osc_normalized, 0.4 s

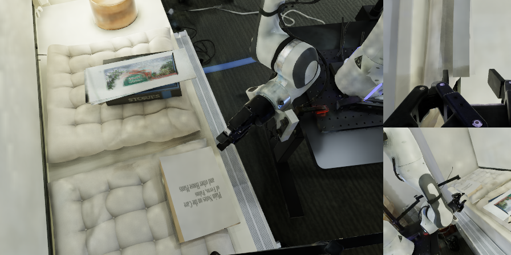R 471 181 75, 84 54 -10, 8 6 99, 52. Camera 589 486 749, -6 -47 -88, -99 13 0

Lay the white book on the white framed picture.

[0.162, 0.115, 0.003, -0.004, 0.002, 0.005, -0.03]
